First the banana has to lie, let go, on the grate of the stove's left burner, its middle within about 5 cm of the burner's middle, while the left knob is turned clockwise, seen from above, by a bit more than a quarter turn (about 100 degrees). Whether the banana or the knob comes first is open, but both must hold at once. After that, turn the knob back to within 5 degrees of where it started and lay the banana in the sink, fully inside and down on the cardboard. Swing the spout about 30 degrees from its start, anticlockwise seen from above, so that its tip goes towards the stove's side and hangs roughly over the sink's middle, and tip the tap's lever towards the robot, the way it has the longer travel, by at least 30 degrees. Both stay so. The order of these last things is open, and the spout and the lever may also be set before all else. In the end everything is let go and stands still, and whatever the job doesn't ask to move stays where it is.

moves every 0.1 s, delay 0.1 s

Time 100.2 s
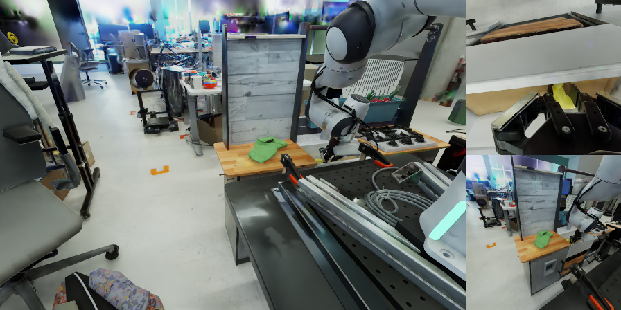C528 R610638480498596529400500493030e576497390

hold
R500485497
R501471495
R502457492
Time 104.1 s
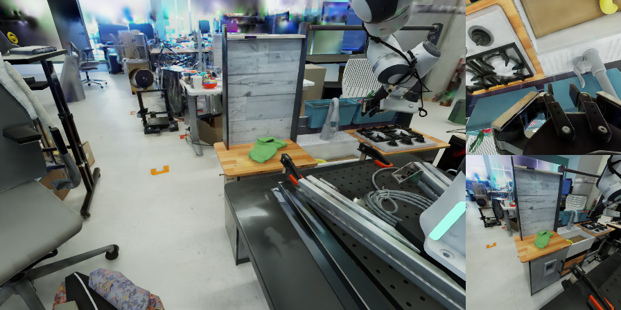C528 R650585500494582557401490503030e585474391

R437530543498479501500e498567498
R455528524496486500500e501548497
R474523511496492500500
R486515506497496501500
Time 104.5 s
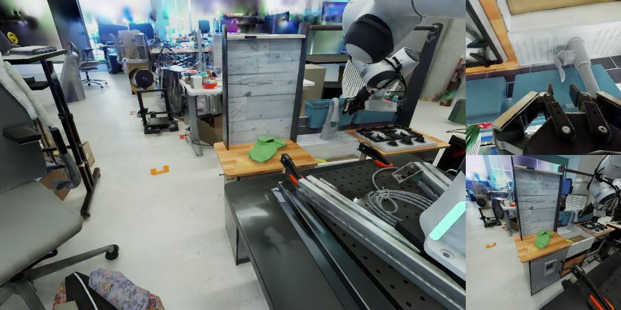C528 R634589516481580557402489482030e582491392

R491509503497498501500
R492507503497498502500
R491507503497499502500
R492507502
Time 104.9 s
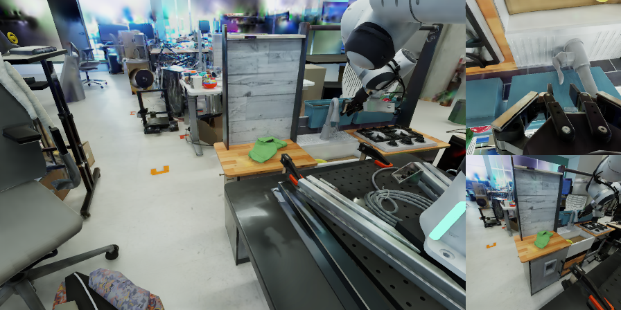C528 R633591516479580556403488481030e583494392

R495507501
R497505500
R500502500
hold
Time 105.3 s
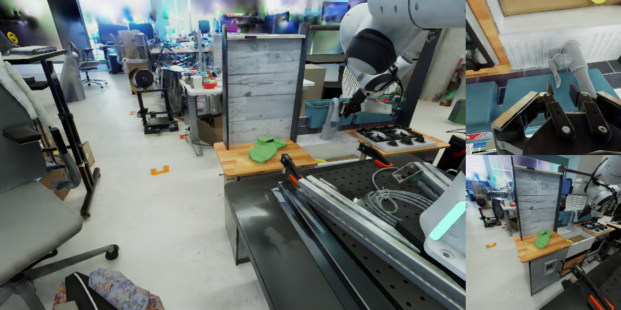C528 R631593517478581554403487481030e584496391

R502497500
R501497499
R500498499
hold
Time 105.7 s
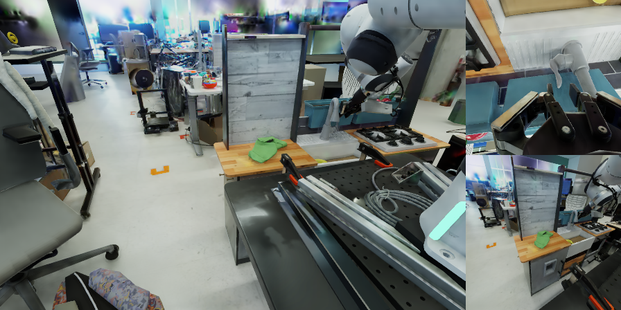C528 R632593517479581554403487481030e584497391

R499499499
hold
R499499499
R499499499
R498503502
R497507505
R496511507
R496515509e520510499
R497519510e525514499
R499519512
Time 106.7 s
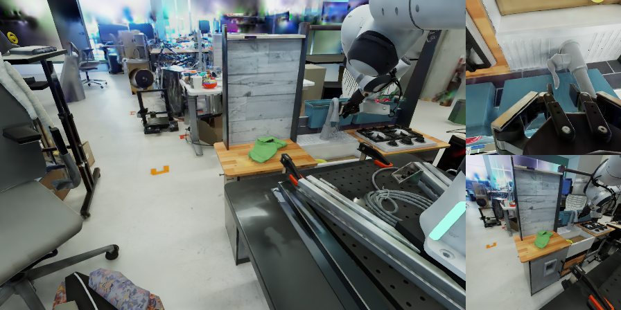C528 R630595518477581554403486480030e586497391

R501513514
R502511513
R502512511
R501514509
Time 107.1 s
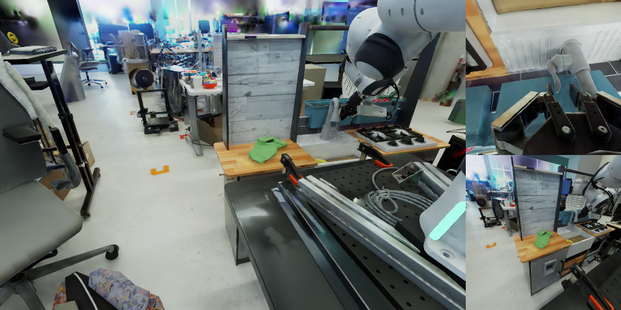C528 R629597520476581554403485480030e591500391

R501513506e517513497
R502511504e514510497
R502508504
R503502505
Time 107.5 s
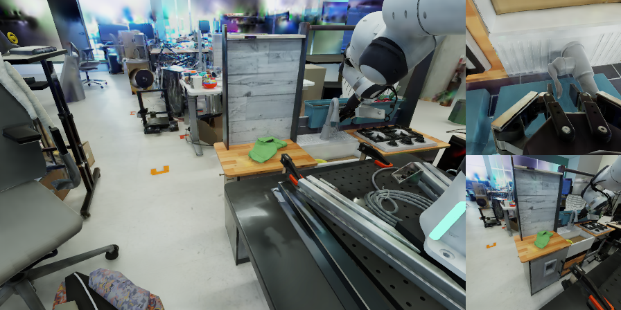C528 R629600521477581553403486480030e594503390

R503501504
R502502503
R501503502
R501503501
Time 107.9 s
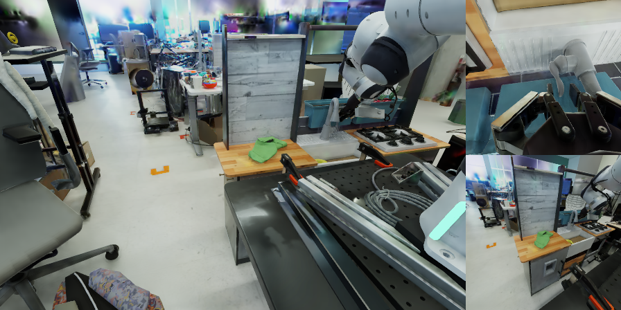C528 R629600522478581554403487480030e595503390

R501503500
R501503499
R501503499
R500502499
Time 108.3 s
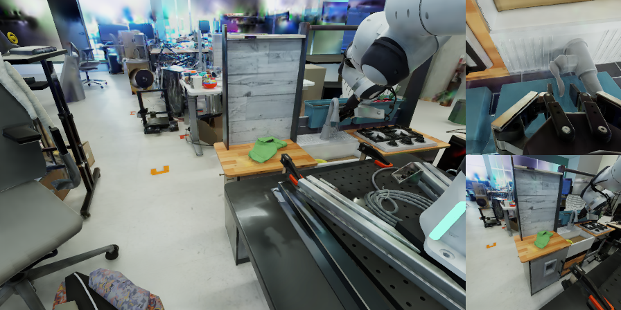C528 R629600522478581555403487481030e595504390

hold
hold
hold
R500500500500500500470
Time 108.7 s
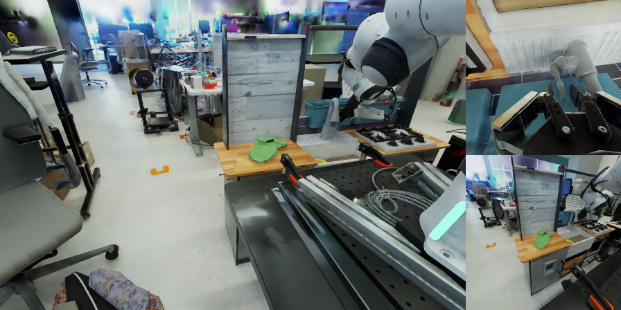C528 R629601522478581554403487481030e595504390

R501500500500500500470
R501500500500500500473
R501500500500500500483
R501500500500500500489
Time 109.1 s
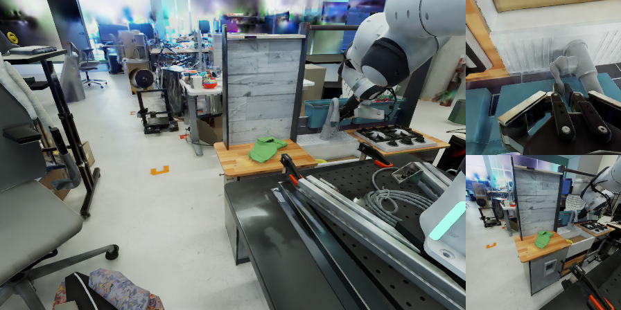C528 R629601522478581554403487481011e595504390

R501500500500500500489
R501500500500500500489
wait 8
R501500499503500500490
R501500498506500501490
R501500496508500501490
R502500495511500502490
R502500493511500502490e493479505
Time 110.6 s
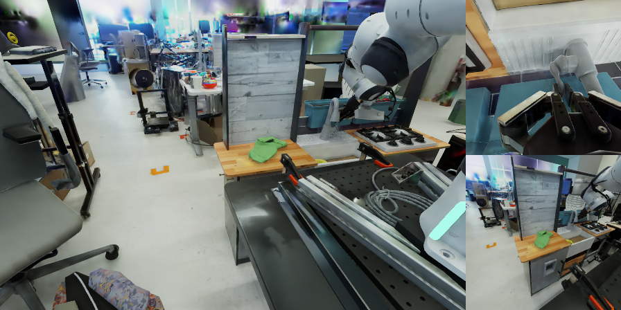C528 R629601522477579557403486480011e595503390

R502500492512501501490e495477505
R503500491511501501490
R503501490511501501490
R503501490511501501490
